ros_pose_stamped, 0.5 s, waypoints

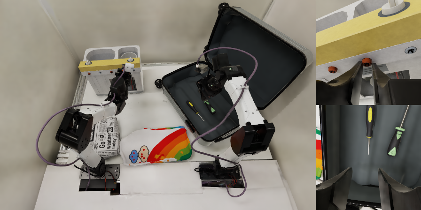R 326 -240 228, 36 27 -89, 59 -81 -1, 42. L 482 201 235, 100 7 -1, 7 -94 -34, 13. Camera -174 -17 949, 53 2 -85, 1 -100 -2
right_pose: {position: {x: 0.3259, y: -0.2396, z: 0.2278}, orientation: {x: -0.925, y: -0.302, z: -0.218, w: 0.077}}
right_gripper: {position: 0.0417}
left_pose: {position: {x: 0.4823, y: 0.2005, z: 0.2348}, orientation: {x: -0.703, y: 0.099, z: -0.688, w: 0.149}}
left_gripper: {position: 0.0129}

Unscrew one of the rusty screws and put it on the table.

right_gripper: {position: 0.0418}
left_pose: {position: {x: 0.4824, y: 0.1998, z: 0.2328}, orientation: {x: -0.649, y: -0.296, z: -0.654, w: -0.252}}
left_gripper: {position: 0.0000}
